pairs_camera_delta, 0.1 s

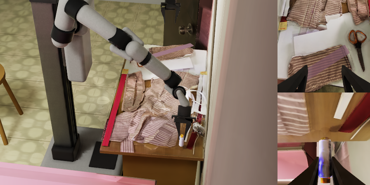R 183 190 1946, -9 100 1, 99 9 -11, 19. L 163 -371 2389, -4 100 0, -100 -4 4, 51. Base. Camera 1453, 0 -77 -64

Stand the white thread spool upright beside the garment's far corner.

R: position x=-4 y=+6 z=-2 rotation rx=-0.3 ry=+0.5 rz=+0.6 grip=-13 | L: position x=+0 y=+0 z=+0 rotation rx=+0.0 ry=+0.1 rz=-0.1 grip=+1 | base forward=+0 left=+0 turn_left=+0.0
